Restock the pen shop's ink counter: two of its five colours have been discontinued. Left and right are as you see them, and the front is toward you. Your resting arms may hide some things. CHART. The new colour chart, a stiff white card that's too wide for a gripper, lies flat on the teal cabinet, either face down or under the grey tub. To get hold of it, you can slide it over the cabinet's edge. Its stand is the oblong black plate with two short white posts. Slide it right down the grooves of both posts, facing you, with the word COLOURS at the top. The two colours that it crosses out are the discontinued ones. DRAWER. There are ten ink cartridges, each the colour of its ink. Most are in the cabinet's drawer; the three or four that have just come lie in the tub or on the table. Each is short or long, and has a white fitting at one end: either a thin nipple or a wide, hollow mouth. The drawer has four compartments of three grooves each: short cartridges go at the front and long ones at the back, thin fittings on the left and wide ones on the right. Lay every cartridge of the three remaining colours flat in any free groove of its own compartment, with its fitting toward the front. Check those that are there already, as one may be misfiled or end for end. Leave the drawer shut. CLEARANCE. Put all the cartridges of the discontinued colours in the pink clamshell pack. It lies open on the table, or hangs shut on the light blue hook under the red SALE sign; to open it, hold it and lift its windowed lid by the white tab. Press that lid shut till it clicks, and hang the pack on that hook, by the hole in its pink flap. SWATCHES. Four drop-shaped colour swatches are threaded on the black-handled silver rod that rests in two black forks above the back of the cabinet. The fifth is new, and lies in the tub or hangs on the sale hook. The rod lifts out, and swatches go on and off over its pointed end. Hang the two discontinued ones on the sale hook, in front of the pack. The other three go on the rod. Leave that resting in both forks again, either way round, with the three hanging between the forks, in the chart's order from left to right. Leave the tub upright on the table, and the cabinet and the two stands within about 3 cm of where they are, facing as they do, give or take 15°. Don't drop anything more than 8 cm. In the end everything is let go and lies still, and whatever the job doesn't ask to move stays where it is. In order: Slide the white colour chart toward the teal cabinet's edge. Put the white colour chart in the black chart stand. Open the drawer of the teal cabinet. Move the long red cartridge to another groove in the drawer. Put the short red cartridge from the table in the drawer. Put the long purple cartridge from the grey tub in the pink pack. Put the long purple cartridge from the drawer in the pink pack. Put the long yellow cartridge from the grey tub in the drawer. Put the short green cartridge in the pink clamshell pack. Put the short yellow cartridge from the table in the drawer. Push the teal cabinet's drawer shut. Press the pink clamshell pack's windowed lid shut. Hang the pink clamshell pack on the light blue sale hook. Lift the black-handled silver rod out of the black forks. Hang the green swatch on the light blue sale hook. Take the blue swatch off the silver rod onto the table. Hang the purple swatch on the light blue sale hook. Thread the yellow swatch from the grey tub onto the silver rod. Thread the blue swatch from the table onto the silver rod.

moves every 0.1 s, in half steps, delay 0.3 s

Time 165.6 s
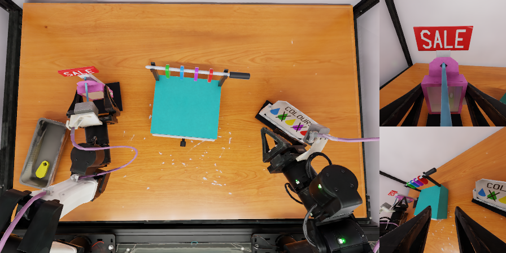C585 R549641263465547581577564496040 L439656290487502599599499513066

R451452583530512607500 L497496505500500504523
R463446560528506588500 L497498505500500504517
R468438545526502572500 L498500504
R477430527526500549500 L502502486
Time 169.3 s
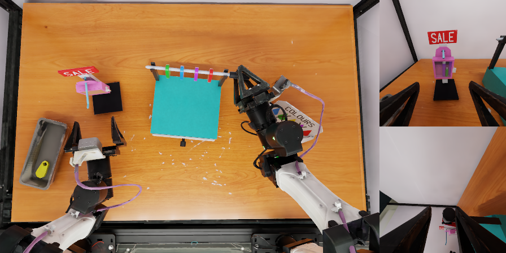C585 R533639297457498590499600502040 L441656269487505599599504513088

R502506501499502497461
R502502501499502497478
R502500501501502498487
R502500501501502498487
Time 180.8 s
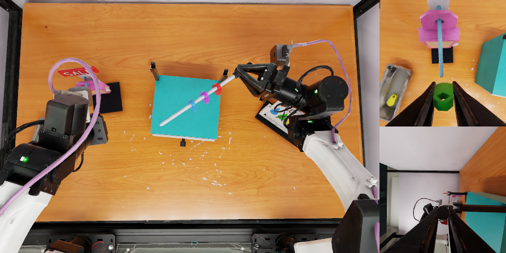C585 R531634296409499542499600499014 L442654268496591541599499512028

L495488515
L497490512
L499490511
L501492507
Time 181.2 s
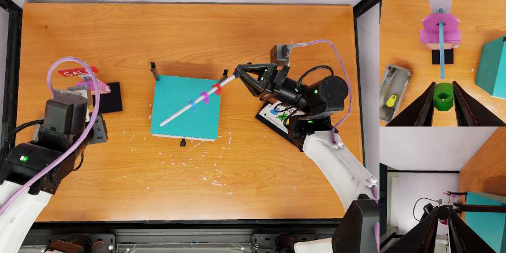C585 R531634296409499542499600499014 L442654269495591542599499513028

L500496504
hold
hold
hold
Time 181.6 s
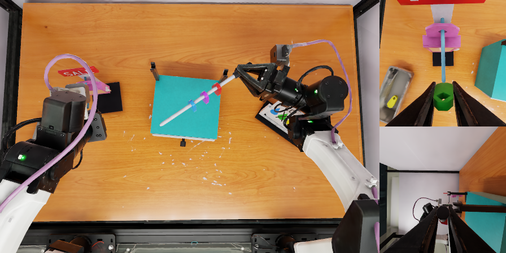C585 R531634296409499542499600499014 L442653271495590543599499514028

L501502503
L498504508
L499504513499500502500
L498504514
L499502511
L500500504
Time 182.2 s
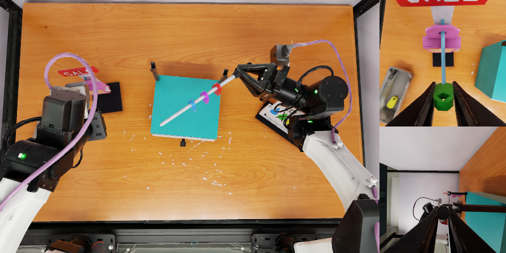C585 R531634296409499542499600499014 L441653271494590543599499514028

hold
hold
hold
L500500504
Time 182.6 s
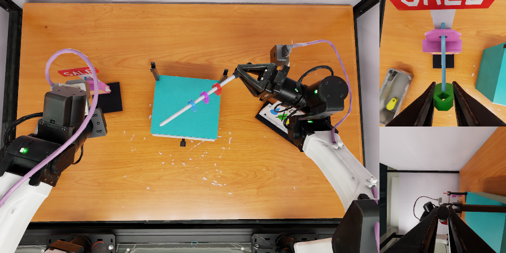C585 R531634296409499542499600499014 L441654273494590543599500514028

L499500506
L499502511
L499504511
L499504511
L499502513
L499502513
L500504515502500501500
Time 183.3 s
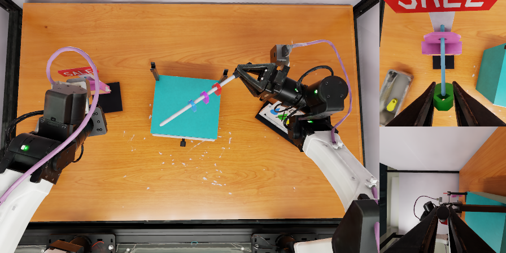C585 R531634296409499542499600499014 L441654274494590543599500514027

L499504517
L499506517504500500500
L498504519506500501500
L497502521511500501500
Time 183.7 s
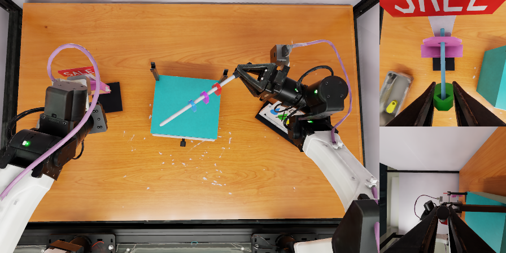C585 R531634296409499542499600499014 L441655276493590542599500514027

L500502515508500502500
L499502511506500501500
L501502507
L501502507
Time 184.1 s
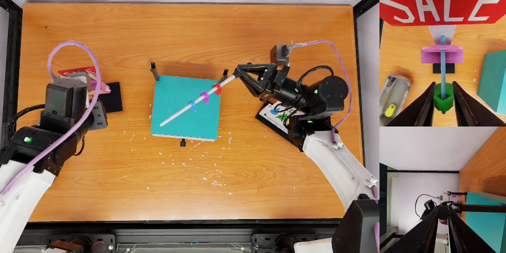C585 R531634296409499542499600499014 L441656278493589544599501515027

L501502507
L501502507
L500502504
hold
hold
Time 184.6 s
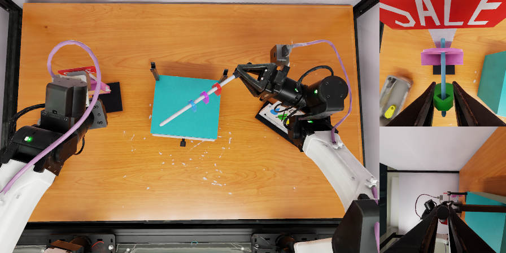C585 R531634296409499542499600499014 L440656279493589545599501515027

hold
L503502495
L501502494
L501502494
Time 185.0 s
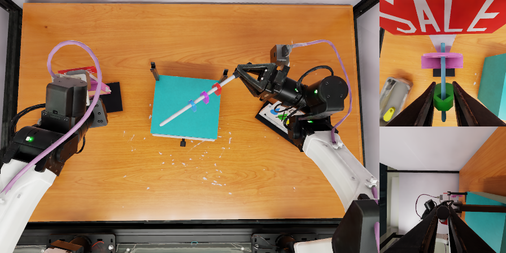C585 R531634296409499542499600499014 L440656280492588547599501515027

L502502492
L502502492
L501502494
L501502494
L501502494
L501502494
L501502494
L501500494
L500500496
L500500496
L500500496
L500500496
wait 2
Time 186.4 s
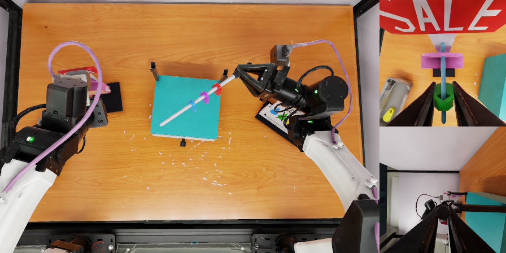C585 R531634296409499542499600499014 L440656280492588547599501515027

hold
hold
hold
L499496511506500501500
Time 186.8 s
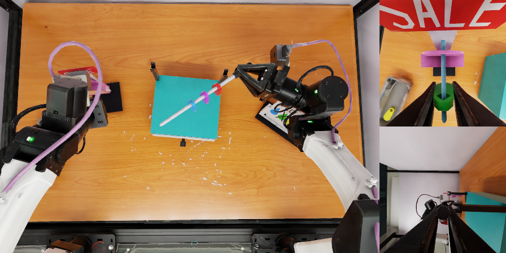C585 R531634296409499542499600499014 L440656279492588546599501515027

L499496522514500502500
L497496534521502503500
L496492547528502502500
L494492550530500503500
L493494552527500504500
L495494544521500503500
L496494533514500502500
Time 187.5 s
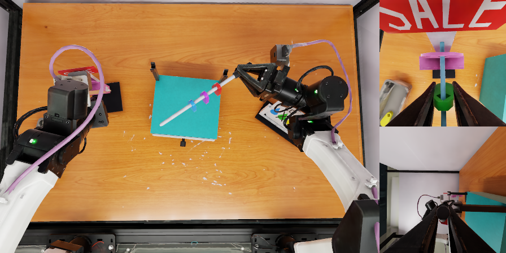C585 R531634296409499542499600499014 L440657281493586551599500514027

L496496527510498502500
L494500522508498502500
L493502519507498503519
L493502519505498503519
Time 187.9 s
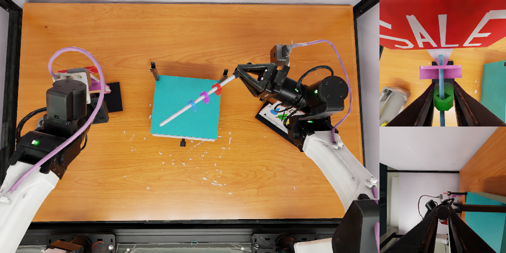C585 R531634296409499542499600499014 L440656284493582557599500513027

L494502517505498503515
L495506511
L497508507
L497508503
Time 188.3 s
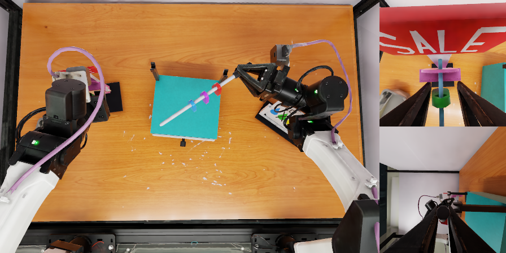C585 R531634296409499542499600499014 L440656286493580559599499513045

L497506501
hold
L504484486
L507468475
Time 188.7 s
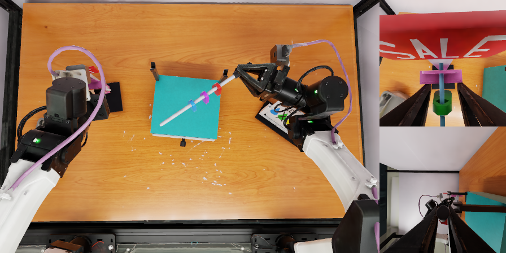C585 R531634296409499542499600499014 L440656287492580560599500513046

L511440452
L517410431
L534376421498512499500
L548358421496522498500
L574354431489540499500
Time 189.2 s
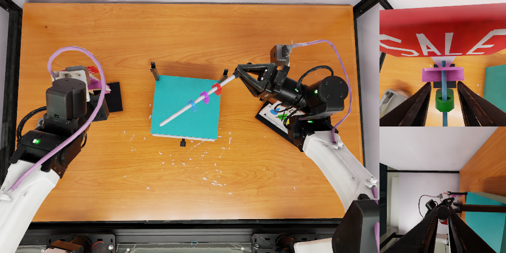C585 R531634296409499542499600499015 L439655285490580559599502514046

L595366429483556503500
L625392426475574506500
L647418425470588508500
L663466434466594511500
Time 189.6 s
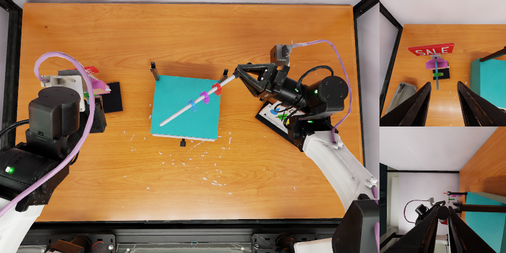C585 R531634296409499542499600499015 L446635278496579561600502504046

L668502441464598510500
L661532451469594510500
L655542462473590505500
L635550475479578501500
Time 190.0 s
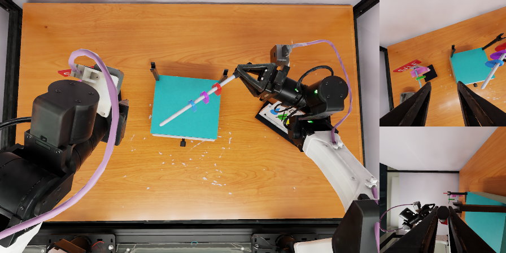C585 R531634296409499542499600499015 L469620275515582555594506466046

L623552482484568497500
L594542482489554495500
L575526482492542494500
L551504480494528493500
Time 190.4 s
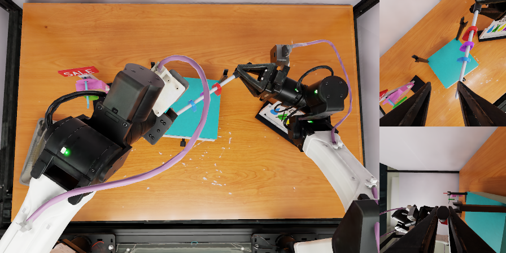C585 R531634296409499542499600499015 L491629274528588537573505432046

L537490482495520491500
L527480480496514489500
L524474478496510489500
L521474479496508489500
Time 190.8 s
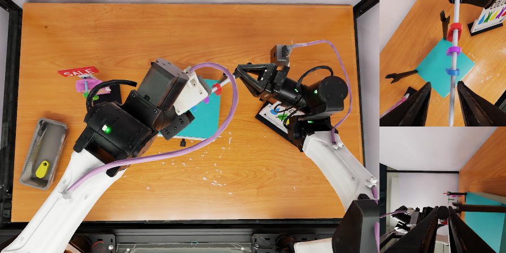C585 R531634296410499543499600499014 L499637275532590528561503421046

L521474479496508489500
L518480480497508492500
L511490481495506496500
L503496484
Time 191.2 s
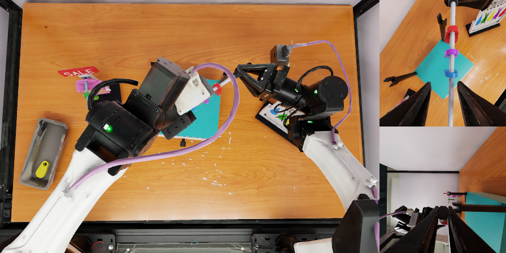C585 R531634296410499543499600498014 L500636275534590528559503419046

L497496492
L495496497
L496496500
L497498503
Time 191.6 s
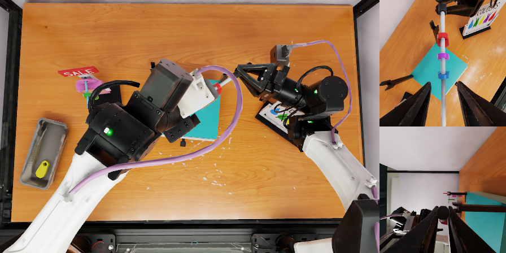C585 R531634296410499543499600498014 L503634272538589525556499417046

L497498503
L497498503
L497498503
L497498501
hold
L504514506
L508532512503500499500
L512546517
L516554518
L519544520
